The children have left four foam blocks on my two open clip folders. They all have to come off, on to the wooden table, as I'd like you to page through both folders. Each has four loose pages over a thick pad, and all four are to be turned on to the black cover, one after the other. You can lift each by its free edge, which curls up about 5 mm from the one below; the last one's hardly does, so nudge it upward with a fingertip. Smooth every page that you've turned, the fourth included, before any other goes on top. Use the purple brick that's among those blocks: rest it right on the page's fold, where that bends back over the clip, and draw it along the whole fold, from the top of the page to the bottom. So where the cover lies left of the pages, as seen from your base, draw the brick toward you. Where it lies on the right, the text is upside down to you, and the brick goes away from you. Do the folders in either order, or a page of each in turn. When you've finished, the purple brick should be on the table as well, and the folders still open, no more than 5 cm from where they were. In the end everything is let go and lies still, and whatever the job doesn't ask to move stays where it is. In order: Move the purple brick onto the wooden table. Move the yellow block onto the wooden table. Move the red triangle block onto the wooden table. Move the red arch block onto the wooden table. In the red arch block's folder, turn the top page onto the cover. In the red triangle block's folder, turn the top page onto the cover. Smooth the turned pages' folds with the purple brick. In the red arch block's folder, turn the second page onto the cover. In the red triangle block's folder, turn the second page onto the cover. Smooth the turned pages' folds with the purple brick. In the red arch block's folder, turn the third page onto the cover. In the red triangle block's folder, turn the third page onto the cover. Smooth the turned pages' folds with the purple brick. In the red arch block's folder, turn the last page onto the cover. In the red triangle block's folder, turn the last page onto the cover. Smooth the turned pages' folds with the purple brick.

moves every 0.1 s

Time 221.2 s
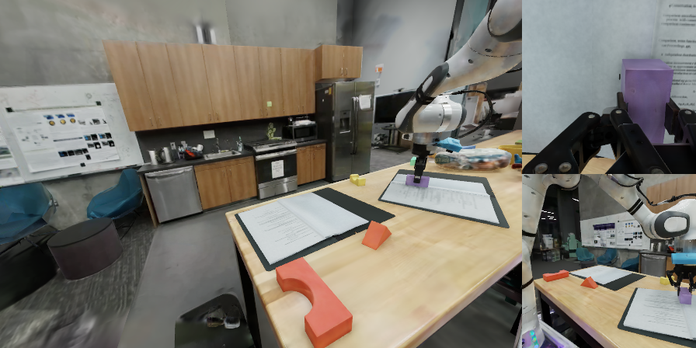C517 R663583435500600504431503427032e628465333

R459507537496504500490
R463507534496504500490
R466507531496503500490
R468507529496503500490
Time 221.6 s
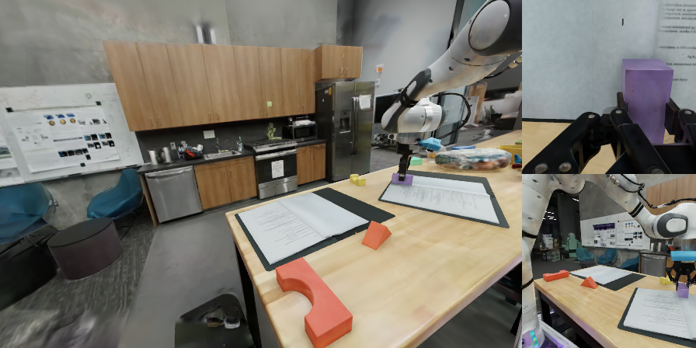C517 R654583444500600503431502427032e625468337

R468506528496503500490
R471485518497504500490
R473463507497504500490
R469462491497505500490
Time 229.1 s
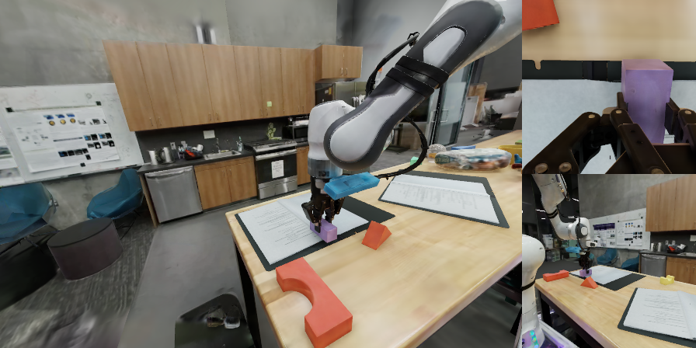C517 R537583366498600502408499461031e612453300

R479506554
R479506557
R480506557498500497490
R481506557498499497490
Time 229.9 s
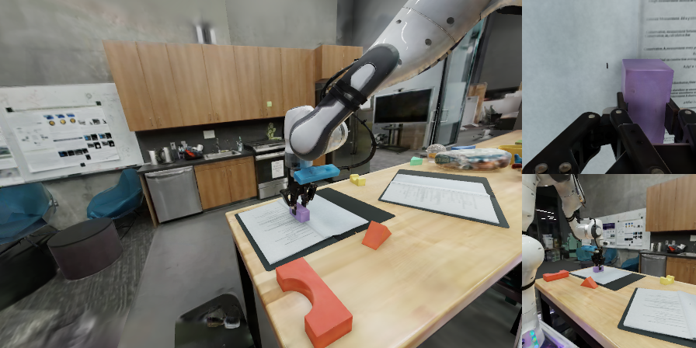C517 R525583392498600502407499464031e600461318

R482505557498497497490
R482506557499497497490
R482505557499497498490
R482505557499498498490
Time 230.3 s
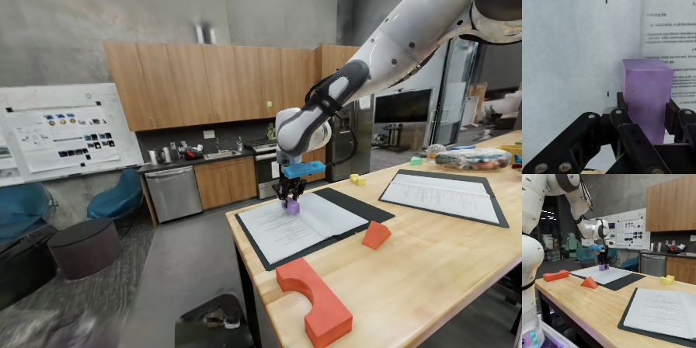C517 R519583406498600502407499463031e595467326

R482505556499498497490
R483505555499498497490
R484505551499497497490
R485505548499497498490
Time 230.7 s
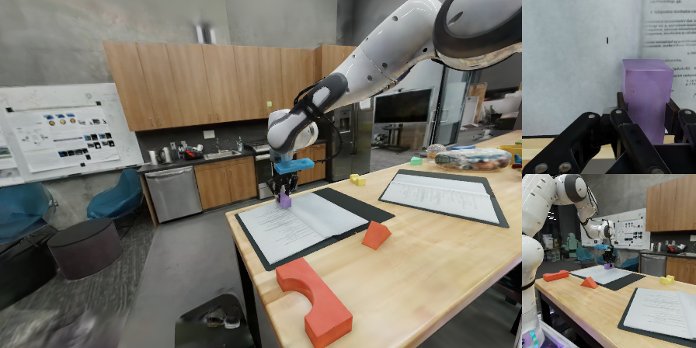C517 R514583418498600502407499464031e590475334

R487505545499497498490
R487505544499498498490
R497483534499498497490
R507461525499498497490
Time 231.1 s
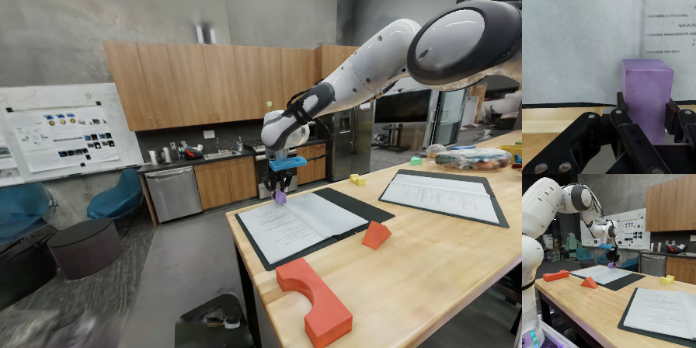C517 R511583428498600501407499464031e587482340

R525461517499498498490
R539463511499498498490
R551471505
R545478498498498498490
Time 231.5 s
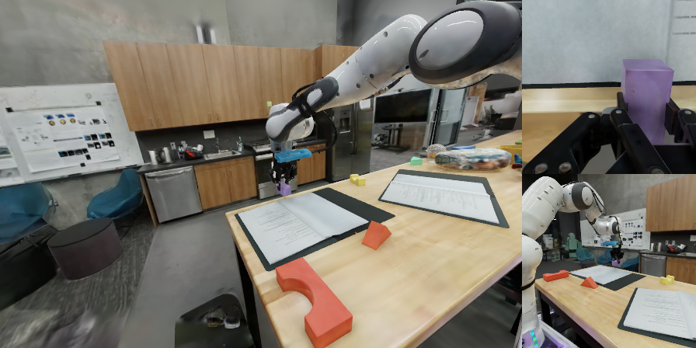C517 R519577434499600502407499464031e590481340

R547482493498498498490
R548484491
R552485491
R544485492
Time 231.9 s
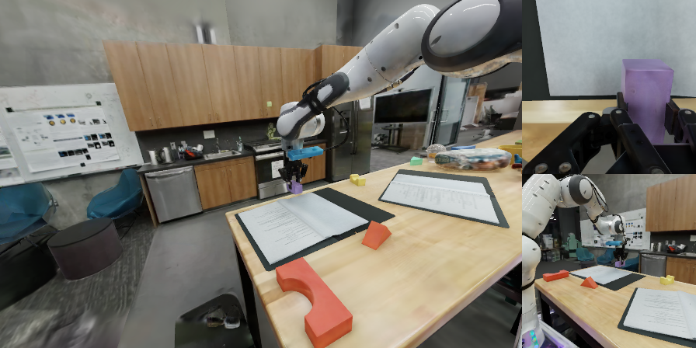C517 R531577434501600501407501464031e595477339

R545485493500499501490
R546485493
R550486493
R542486492
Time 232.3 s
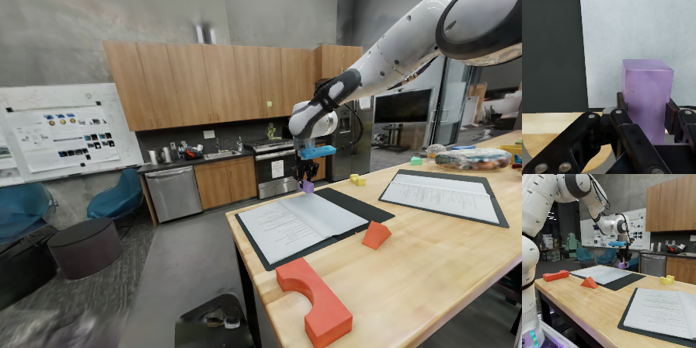C517 R544578435501600501406501465031e600473337

R543485492500499501490
R544485492
R548486493500499501490
R540486493
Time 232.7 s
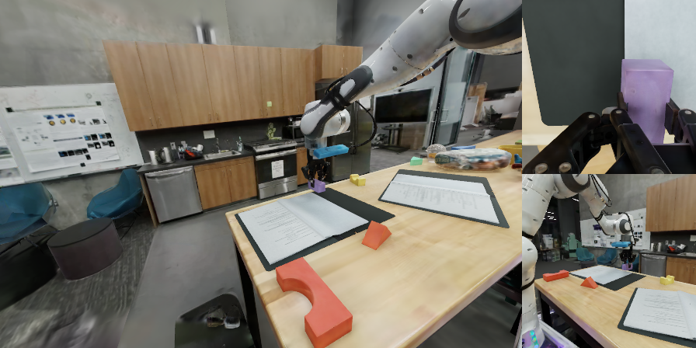C517 R556578435502600501406502465031e604469335

R542486494
R543486494500499502490
R547486494
R539485494
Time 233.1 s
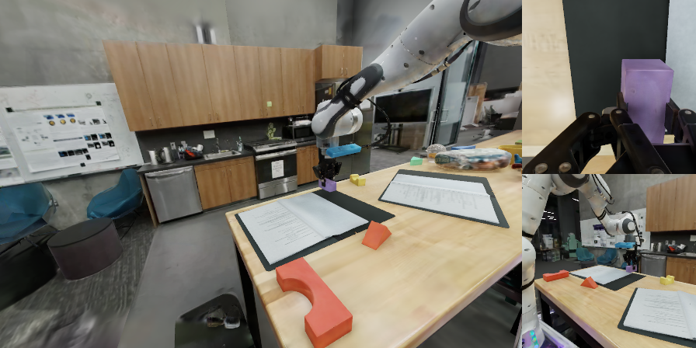C517 R568579436501600500406502466031e608467333

R540485494500499502490
R541485494
R546486495500499501490
R538486495
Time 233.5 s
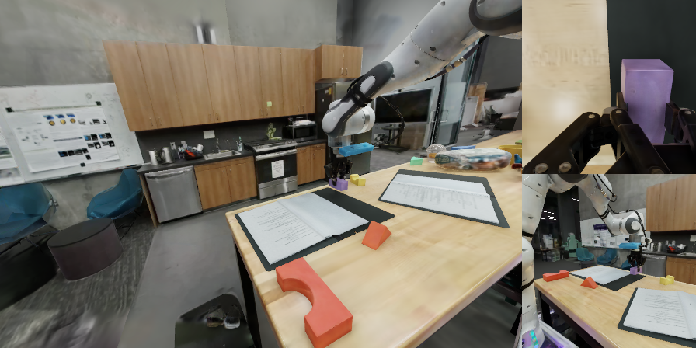C517 R581579437502600500406502467031e611466332

R539487495
R540487495500499502490
R544488496
R537487496
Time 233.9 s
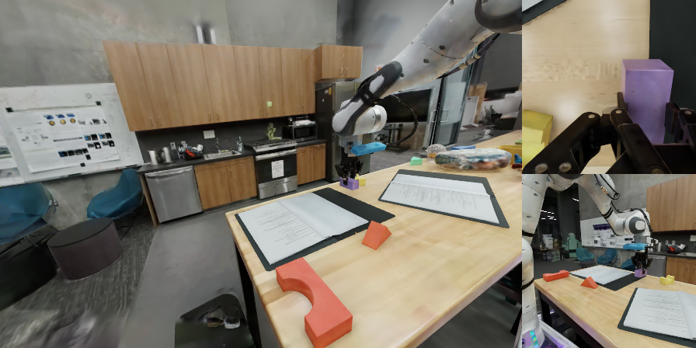C517 R593580437502600500405502468031e614465331

R530495496
R521501495
R516505494
R513506495501499502490
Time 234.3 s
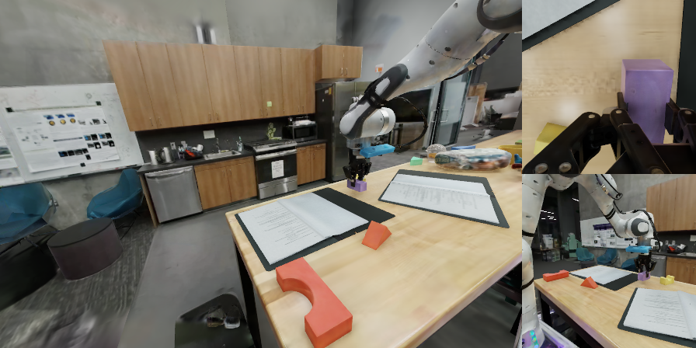C517 R600583436502600500405502468031e616465331

R512505498
R510502499
R507498500
R505497500
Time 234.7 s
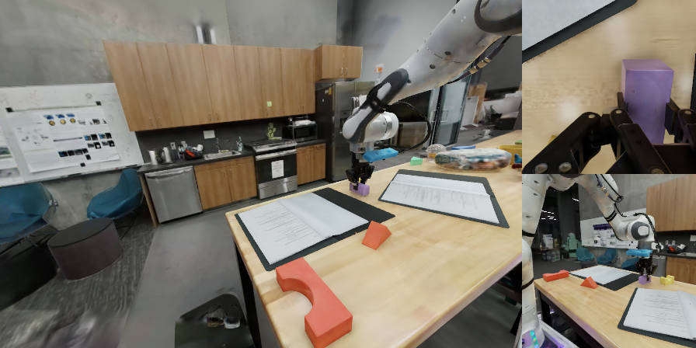C517 R603587436502600500405502468031e617465332

R503497500
R502499500
R502500501
R502499501
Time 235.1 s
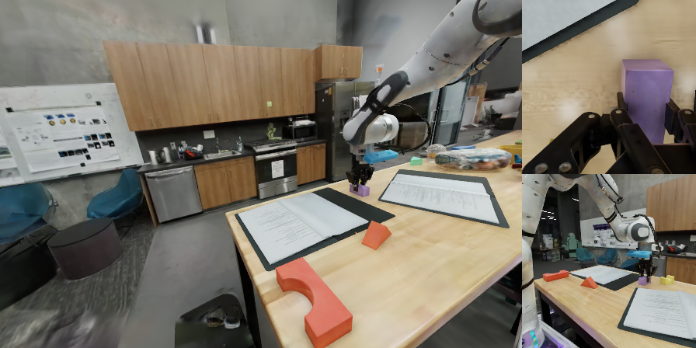C517 R603588436501600500405501468031e616465333

R502498501
R502498500
R502498500
R502498500
R502498500
R502497500
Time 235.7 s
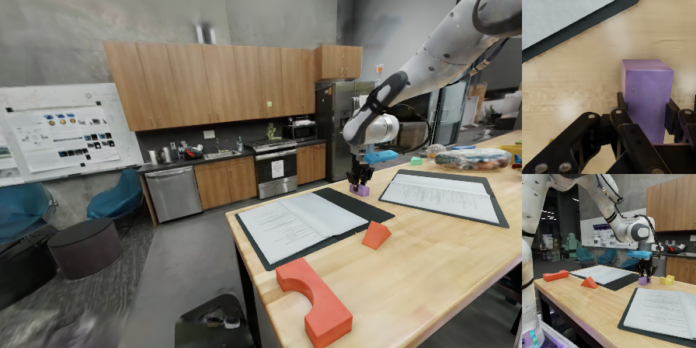C517 R603588436501600501405501468031e617465333

R502497500
R502498500
R501498500
R501498500
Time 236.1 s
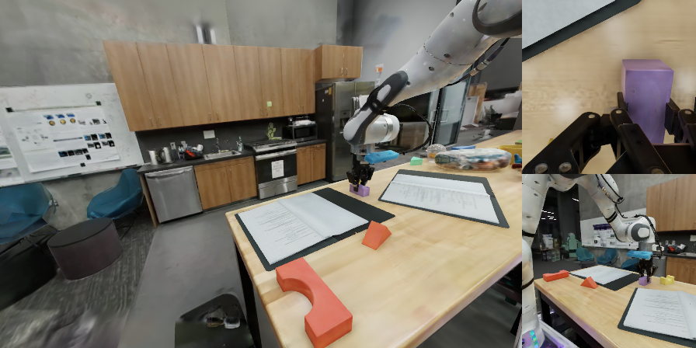C517 R603588436500600501406500467031e617465333

R501498500
R501498500
R501498500
R501497500500500500514
R501497500500500500514
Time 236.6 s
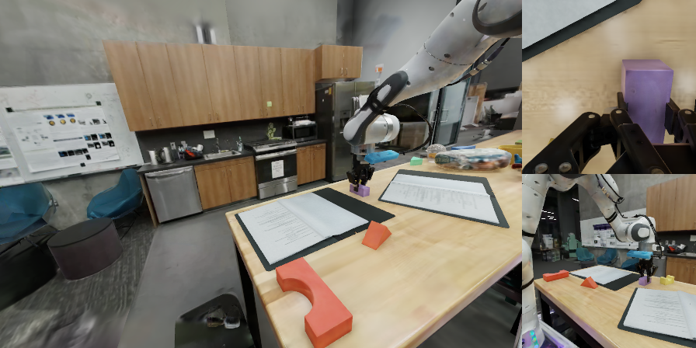C517 R603588436500600501406500467032e617465332

R500473499500500500514
R499449499500500500513
R481440488500500498506
R465439477500499496500
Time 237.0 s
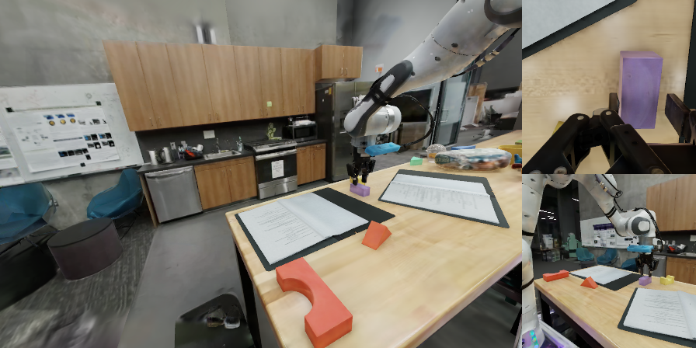C517 R602578436500600502406500466046e617463329

R454458469500500495500
R451478465500501494500
R454493463500501493500
R469500470500502494500
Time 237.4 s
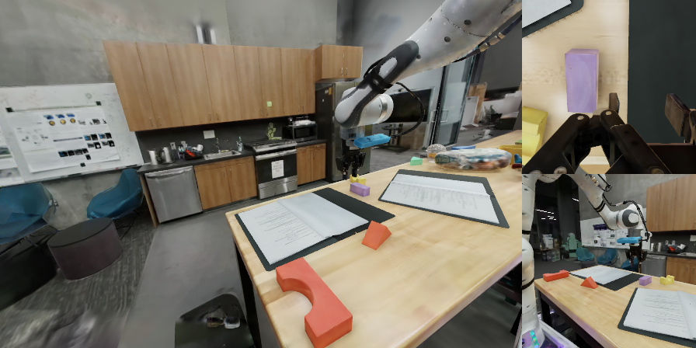C517 R587571429502600503407503464046e615459321

R472500472501502494500
R471498474502502494500
R466497473503502494500
R470496477503502495500
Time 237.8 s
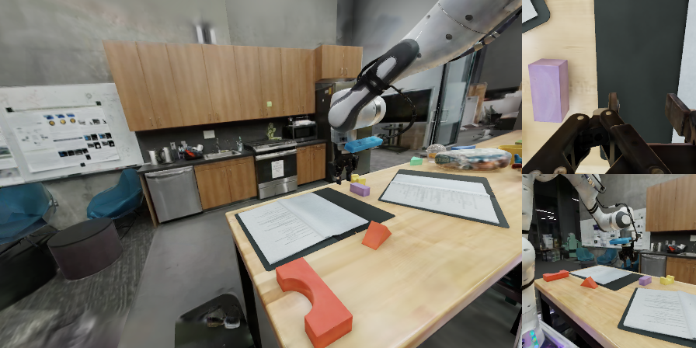C517 R577572422506600502407507464046e613458319

R468496476503502495500
R467496476503502494500
R464496474503502494500
R470496478503502495500
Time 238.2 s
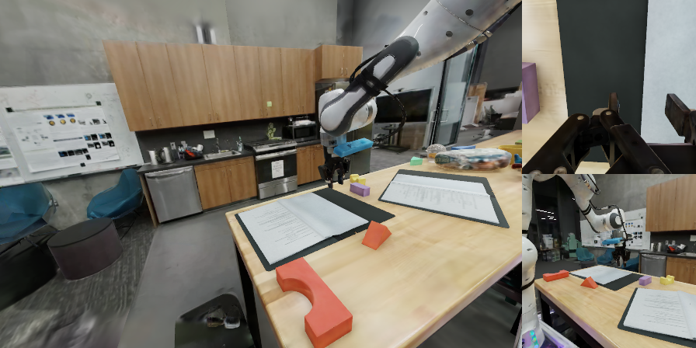C517 R566572416509599504408510463046e611458317

R470495476503502494500
R470495475503503494500
R466495473503503493500
R472495476502502494500
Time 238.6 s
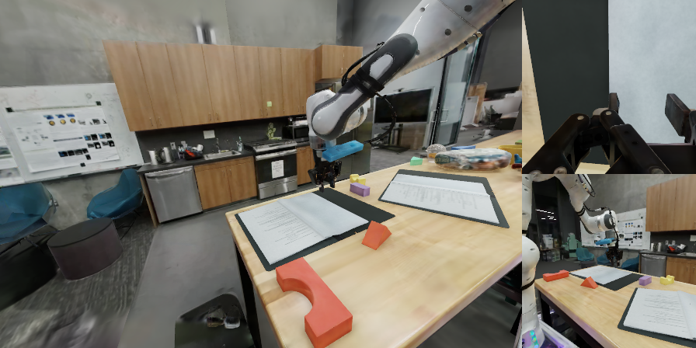C517 R556573409512599506408514463046e609458316

R471495476502502494500
R470496477502502494500
R466496476503502493500
R471496481503503494500
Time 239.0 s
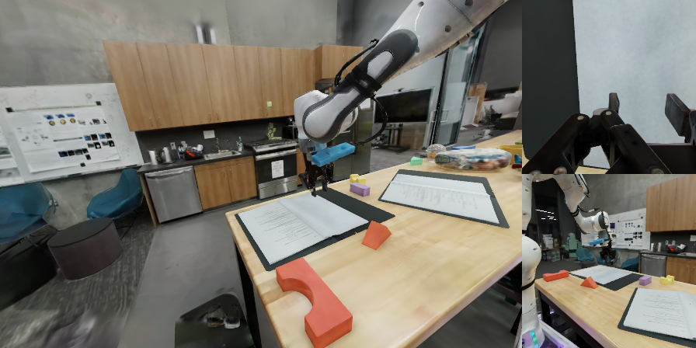C517 R547572402515599507409517463046e607458314

R468496481503503493500
R466497482503503493500
R461498481503502493500
R467498485502502494500
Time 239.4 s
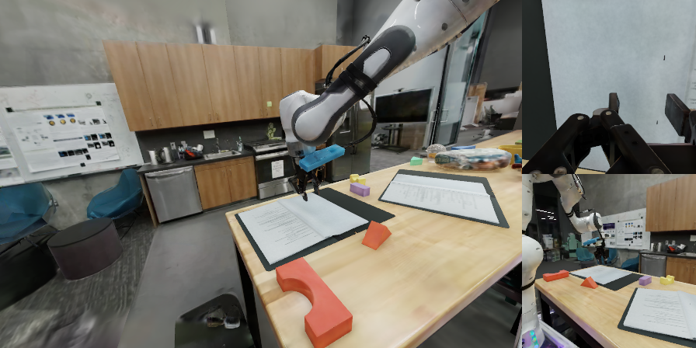C517 R537572395519598509410521462046e604458314

R465499485502502494500
R464499485503503493500
R460498483503503493500
R465498486503503494500
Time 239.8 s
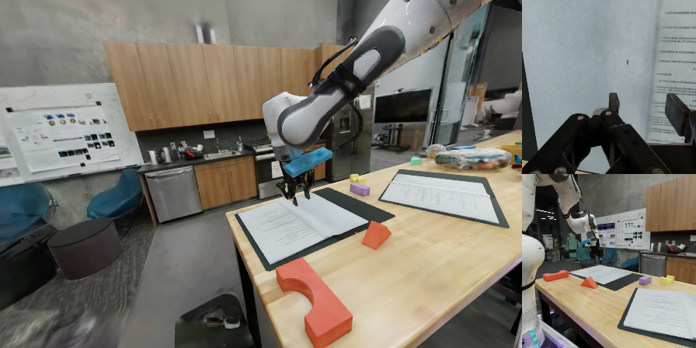C517 R527573389522597509411524462046e599460315

R464498485503502494500
R463498484504502493500
R459498482504503493500
R465498485504503494500
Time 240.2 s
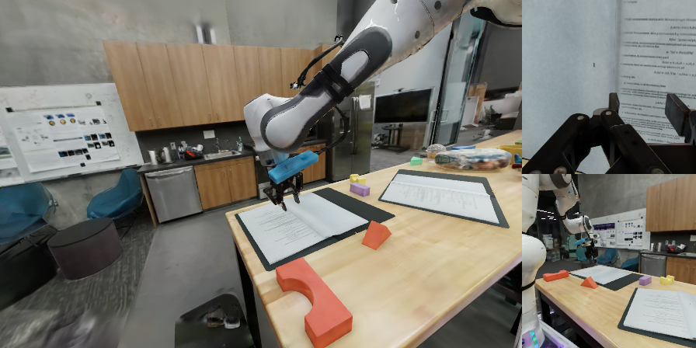C517 R517573383525596511412527462046e594463316

R463499485504503494500
R462499485504503494500
R458499483504503493500
R464498486504503494500
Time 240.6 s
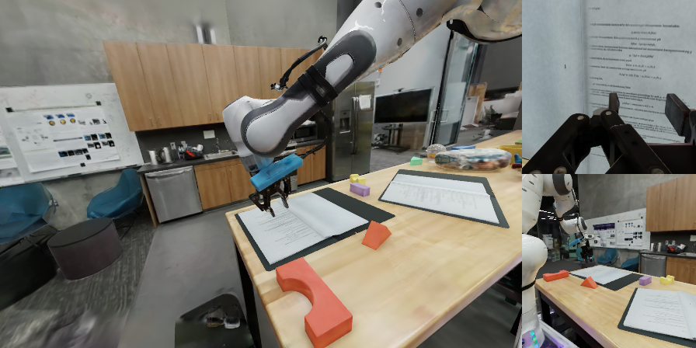C517 R507573377529595512413531462046e588466318

R462499485504502494500
R461499484504502494500
R457498482505503494500
R464498485505503494500
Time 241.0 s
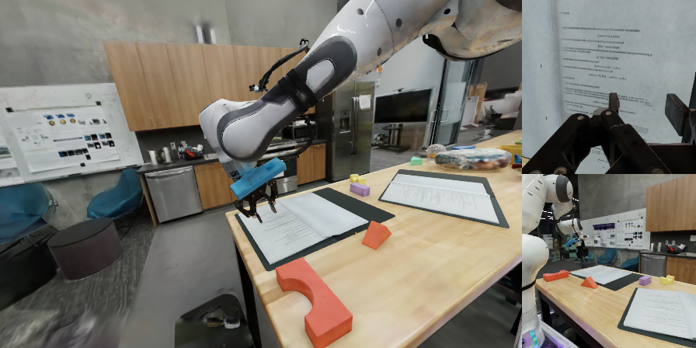C517 R496573371532594513415535461046e580471319

R466509487505503495500
R470519489504503495500
R473524491504503495500
R482526496504503496500
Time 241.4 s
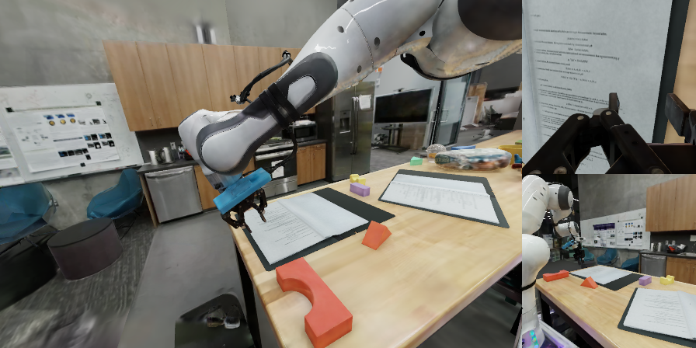C517 R489579366534593514416537461046e573477319

R490524500504503496500
R496519503504503497500
R497514504504503498500
R497510505504503499500
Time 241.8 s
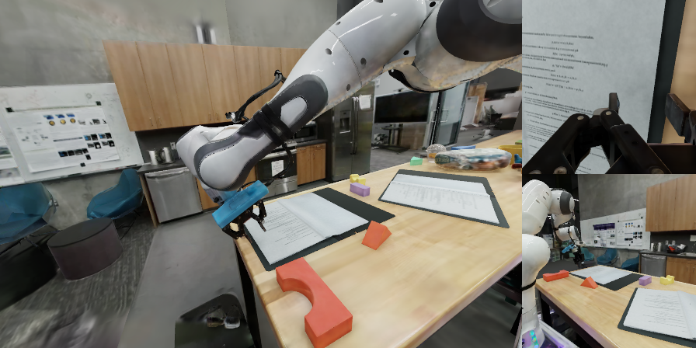C517 R489586366537592514417540461046e570481321

R496508505505503500500
R495506505505503501500
R496505504505503501500
R499504504504502500500
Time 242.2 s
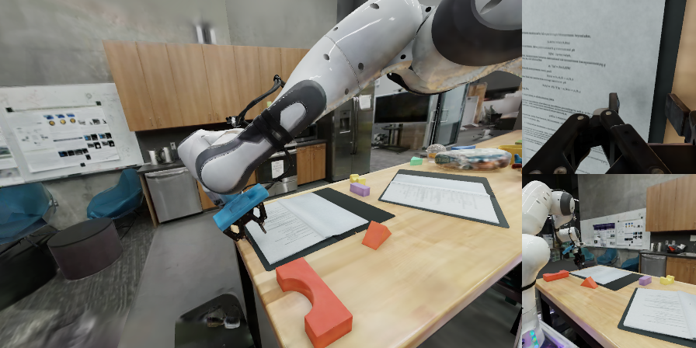C517 R489588366537592514416540462046e570482321

R500504504504502500500
R501503504504502500500
R501503504504502500500
R501502504504502500500
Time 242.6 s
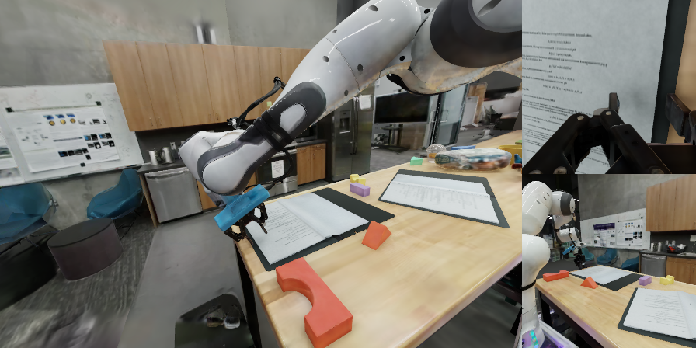C517 R490588367538592513416540462046e570482321

R500501503504502500500
R499501502504501501500
R499501501504501501500
hold
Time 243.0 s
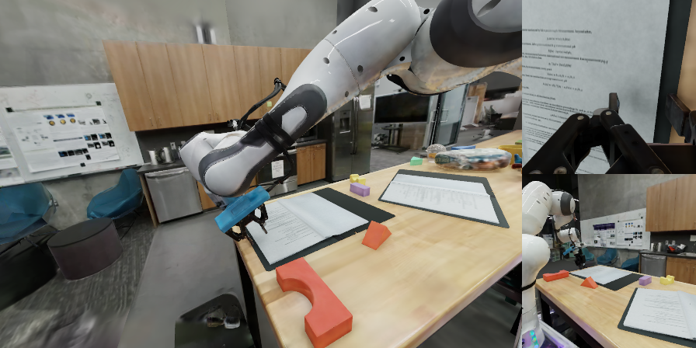C517 R490589368537591515416540464046e570482321

hold
hold
hold
hold
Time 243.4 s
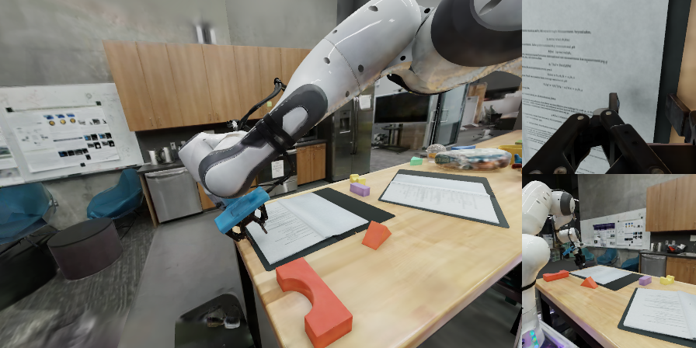C517 R490589368537591517416541465046e570482321

hold
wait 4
R502499500
R504499501
R506499502
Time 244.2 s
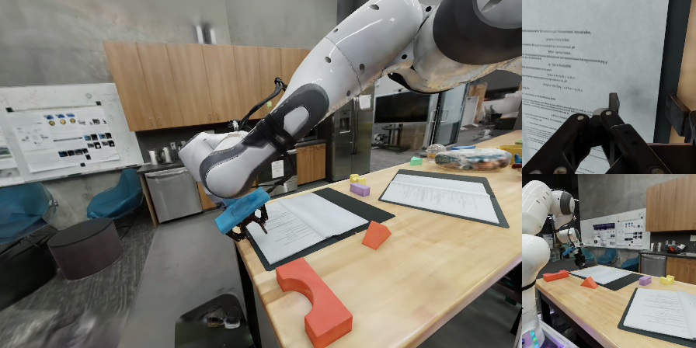C517 R490589368537591517416541465046e570481321

R507499503
R508499504
R508499504
R508499505
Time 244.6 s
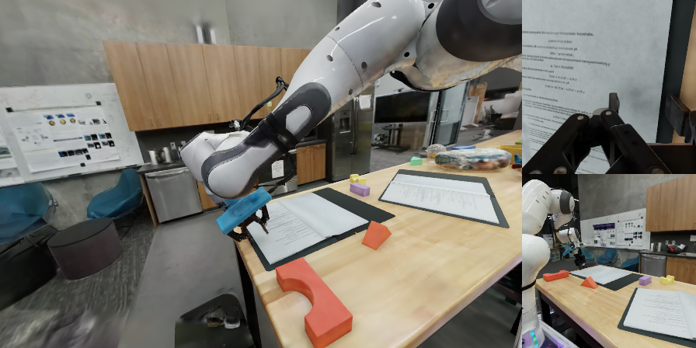C517 R491589368537591517416541465046e571481321

R508498505
R508497506
R508495506
R508493506
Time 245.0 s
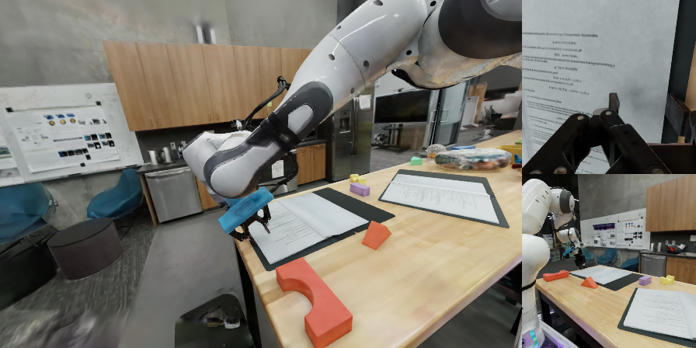C517 R492589368537591517416541465046e571480321

R508491506
R508490506
R509489506
R509489506
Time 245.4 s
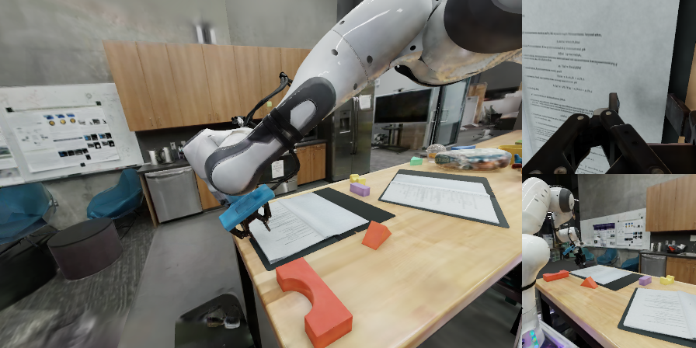C517 R492587369537591518415541465046e572479320

R510489506
R509491506
R508494505
R507496504
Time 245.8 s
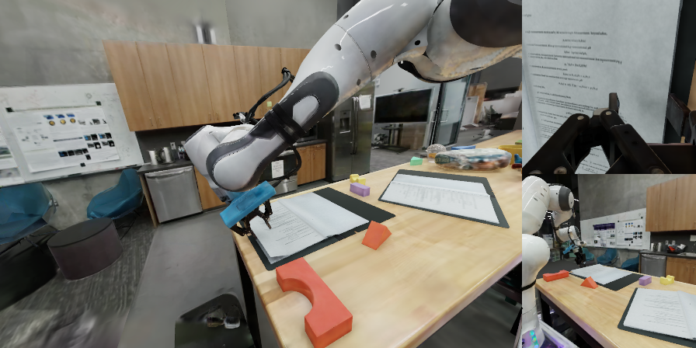C517 R493585369536591518415541466046e573477320

R507497504
R506497503
R505496503
R504496503
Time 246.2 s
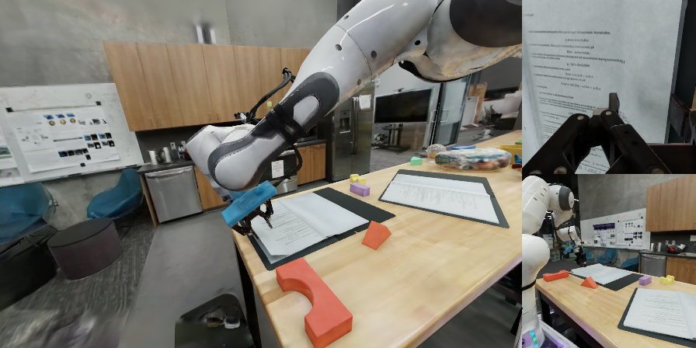C517 R494585370537591518415541466046e574477320

R503497501
R502498499
R501498497
R500499497
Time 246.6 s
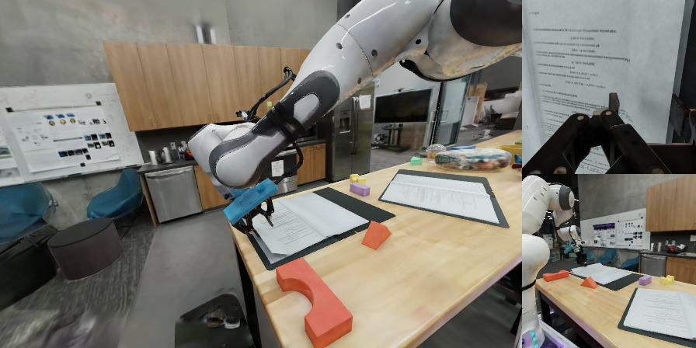C517 R495585370537591517416541465046e574477320

R499499498
hold
hold
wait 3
R499499501500500500460
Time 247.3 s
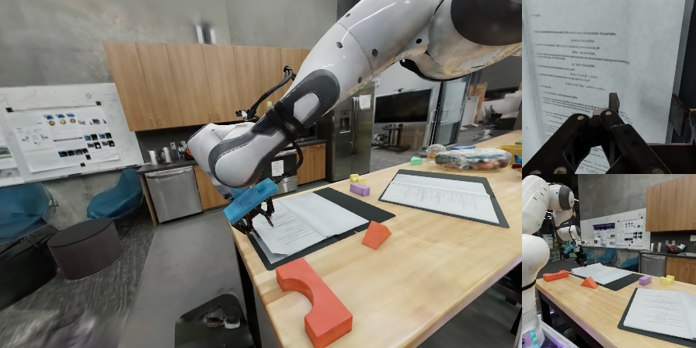C517 R495584370537591517416541465044e574477320

R499498501500501500460
R501495501500501500460
R502492502500500500467
R503488502500500500476
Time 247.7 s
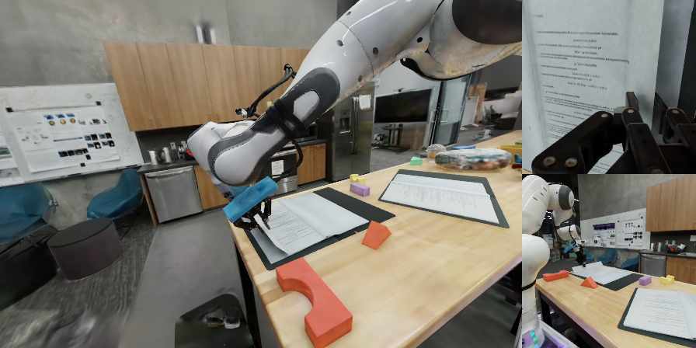C517 R495583370537591516416541465010e575476320

R504486503500500500486
R507469504499500501495
R510454505
R519443509498500505500
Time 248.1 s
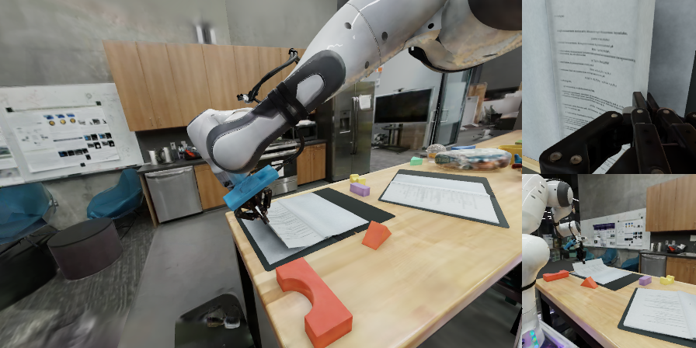C517 R497574371537591516416540465002e578473318

R527438513497500508500
R539443517495500511499
R549450520495500512499
R552464519495499513499
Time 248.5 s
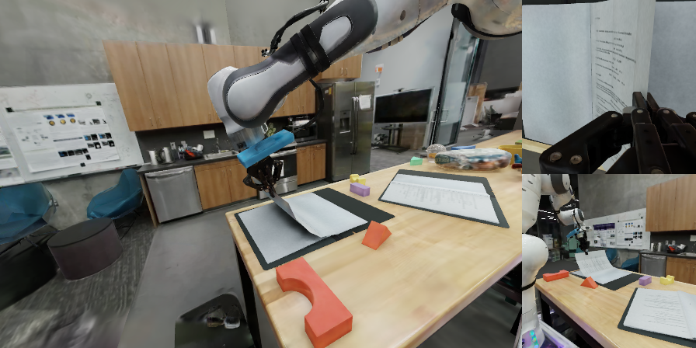C517 R506555376529595510412530464002e590464314

R549476518496499514499
R545485515497499513499
R544492515498499512499
R543495515498499512499
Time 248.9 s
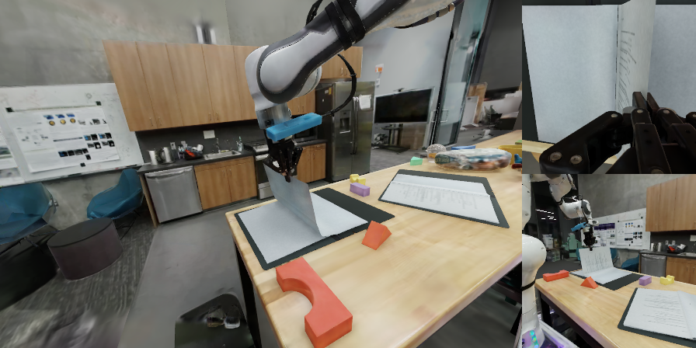C517 R519548381517598505409518463002e602457308

R541498515498499512499
R531500511499499509499
R527502509499500508499
R522504508500500507499
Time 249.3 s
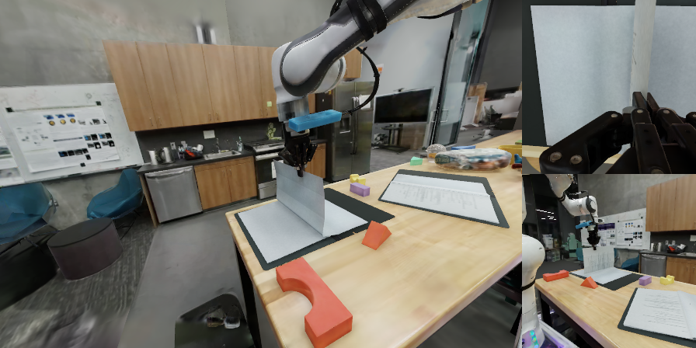C517 R528547384509600502408509462002e609455304

R520505507500500507499
R519505508500500506499
R517504507501500505499
R515504506501500504499
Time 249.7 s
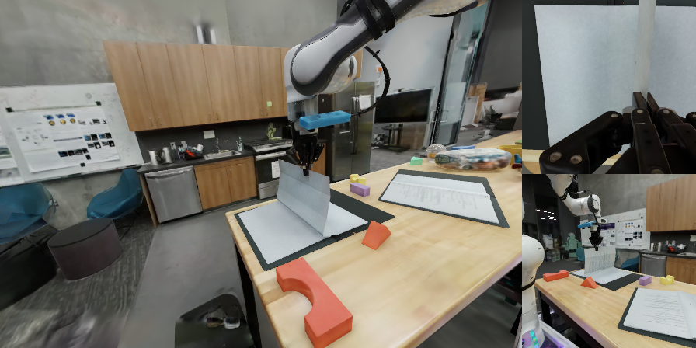C517 R533547386505600500408504462002e612454302

R513503505501500504499
R512503506501500504499
R512502506501500504499
R511502507501500504499
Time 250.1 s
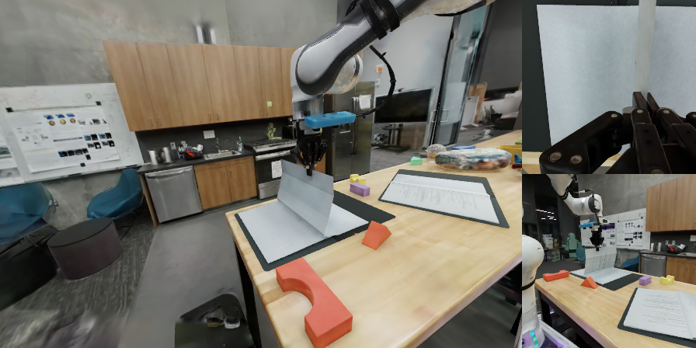C517 R535547387502600499408502461002e613453301

R509502506502500503499
R506502505502500502499
R504502504
R503502504
